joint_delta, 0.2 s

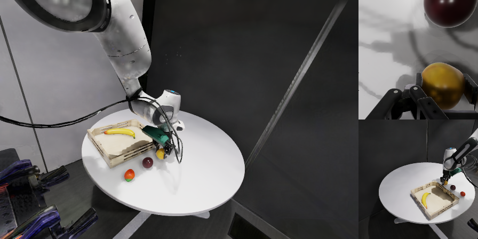R joints -13 54 6 -94 -9 148 -1, 659 -80 27, 0 0 -100, -1 100 0, 56. Camera 196 -428 532, 77 47 -44, 59 -78 20

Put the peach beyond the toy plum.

R499502501503505500489461
